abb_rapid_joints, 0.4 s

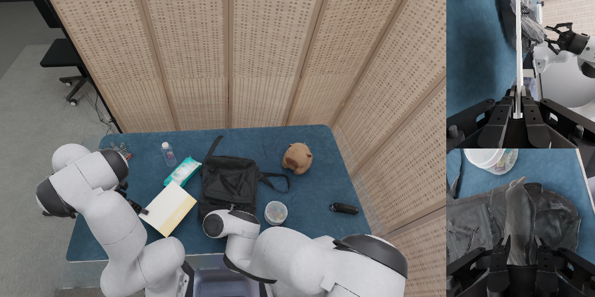R joints 26 -26 37 -174 -18 151 137, 217 -33 117, 35 -21 -91, -89 25 -40, 32. L joints 26 25 19 -130 -27 82 44, 252 362 119, -34 -88 -33, -18 -28 94, 6. Camera -115 -6 1145, 57 1 -82, 0 -100 -2
T_ROB_R: MoveAbsJ [25.7,-26.5,37.0,-173.6,-17.6,150.5,136.6], vmax, fine, tool0;
T_ROB_R: g_MoveTo 31.9;
T_ROB_L: MoveAbsJ [26.1,24.6,19.1,-130.1,-27.0,82.4,43.9], vmax, fine, tool0;
T_ROB_L: g_MoveTo 5.9;

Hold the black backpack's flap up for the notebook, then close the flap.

T_ROB_R: MoveAbsJ [54.3,-32.9,-5.0,-175.4,-45.5,144.4,147.1], vmax, fine, tool0;
T_ROB_R: g_MoveTo 2.0;
T_ROB_L: MoveAbsJ [26.1,24.6,19.1,-130.1,-27.0,82.4,44.0], vmax, fine, tool0;
T_ROB_L: g_MoveTo 0.2;
